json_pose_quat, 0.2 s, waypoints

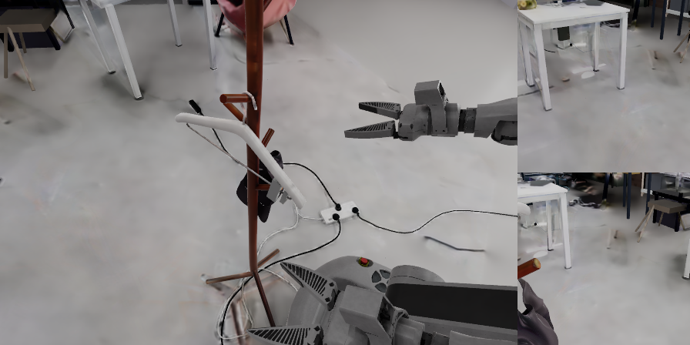R 341 -259 1005, 93 1 -36, 0 -100 0, 119. L 332 269 997, 92 1 -39, 1 -100 0, 119. Camera 263 450 1563, 30 -57 -76, -88 -47 1
{"right": {"position": [0.341, -0.259, 1.005], "rotation": [0.002, -0.825, -0.001, -0.565], "gripper": 0.119}, "left": {"position": [0.332, 0.269, 0.997], "rotation": [0.005, -0.834, -0.003, -0.552], "gripper": 0.119}}

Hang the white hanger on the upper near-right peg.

{"left": {"position": [0.336, 0.263, 0.997], "rotation": [-0.016, -0.833, -0.004, -0.553], "gripper": 0.079}}
